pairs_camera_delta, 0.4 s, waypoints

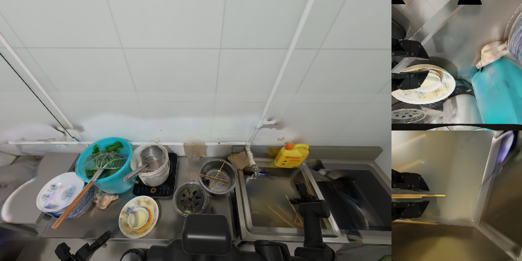R 719 515 1188, 6 33 94, 98 -22 1, 21. L -480 575 885, 25 -1 97, 56 -81 -16, 25. Camera 1163, 0 -68 -73

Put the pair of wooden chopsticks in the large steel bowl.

R: position x=+0 y=+21 z=+51 rotation rx=+0.8 ry=-0.2 rz=+1.3 grip=+1 | L: position x=+0 y=+0 z=+0 rotation rx=-0.1 ry=+0.0 rz=+0.0 grip=+1
